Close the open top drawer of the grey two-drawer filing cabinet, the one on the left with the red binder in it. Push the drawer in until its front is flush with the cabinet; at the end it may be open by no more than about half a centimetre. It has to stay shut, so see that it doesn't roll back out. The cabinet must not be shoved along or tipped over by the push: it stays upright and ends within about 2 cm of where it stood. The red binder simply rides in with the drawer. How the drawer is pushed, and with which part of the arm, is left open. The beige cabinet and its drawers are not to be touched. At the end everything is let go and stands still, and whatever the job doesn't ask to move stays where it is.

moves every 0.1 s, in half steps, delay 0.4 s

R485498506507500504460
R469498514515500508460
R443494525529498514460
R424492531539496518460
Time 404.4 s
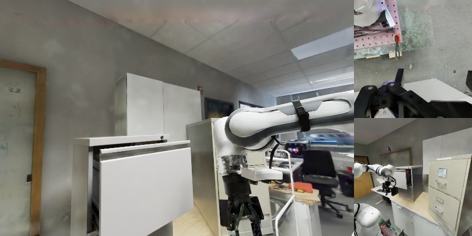C495 R540577346500593465416481450083e632509295

R414488534546496522460
R410486535549496523460
R411486537549498523460
R415488538551500522463
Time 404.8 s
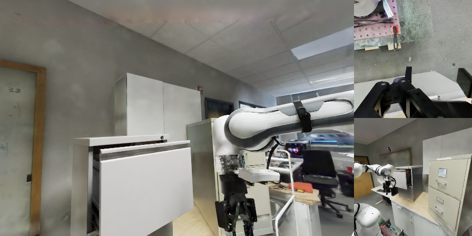C495 R533577349494596474417481448054e632509294

R416490540551500522472
R418490541551500522481
R419490543551500522490
R419490545551500522500
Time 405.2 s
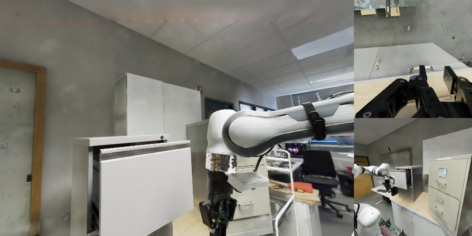C495 R518575355482598496421483441019e631510291

R418490547551500522500
R421492549547502519500
R442496538536502514500
R450496536531502512500
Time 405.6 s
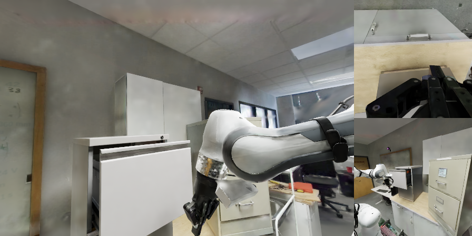C495 R505573360470593519424488437000e629511289

R455494532526502511500
R457494532526502511500
R460496528524502510500
R471498523519502507500
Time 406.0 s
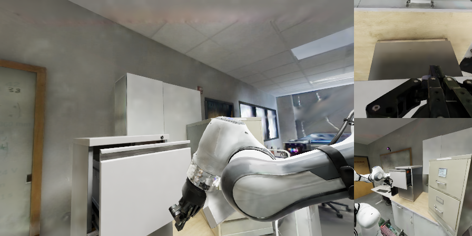C495 R494572364461585536425493434000e625511286

R477498520516502506500
R480496518514502504500
R482496516514502504500
R482496516512502505500
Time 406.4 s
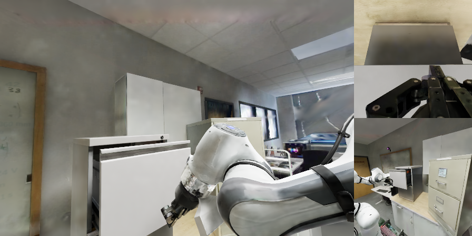C495 R488571367456577545426497433000e620510285

R482496516512502505500
R482498516512502505500
R488498514509504503500
R493500511507504502500
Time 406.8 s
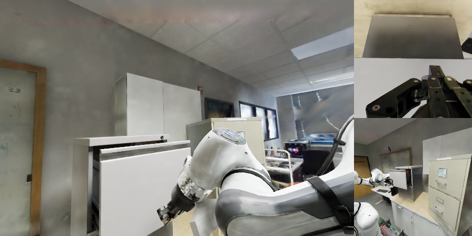C495 R485571368454574548426498433000e618510284

R497500509505504503500
R498498509
R498498509
R500500506
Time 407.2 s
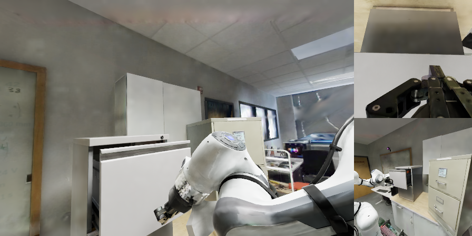C495 R483571369453572551426499433000e616510283

R499500504
hold
hold
hold
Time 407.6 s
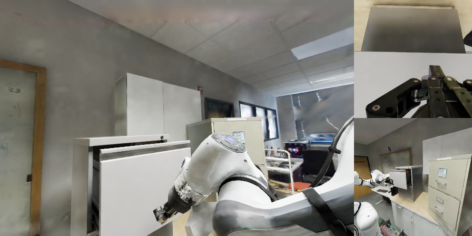C495 R483570370453571552425499434000e615510283

hold
R482498522
R461498545
R456500549
